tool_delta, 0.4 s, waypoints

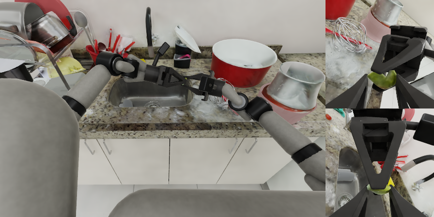R 75 352 476, -90 6 43, 23 -77 59, 26. L 61 347 475, 95 30 4, 21 -54 -81, 35. Base. Camera 532, -1 72 70, 100 2 0

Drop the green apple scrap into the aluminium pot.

R500503499499500500494 L500500500500500500521 B500500500
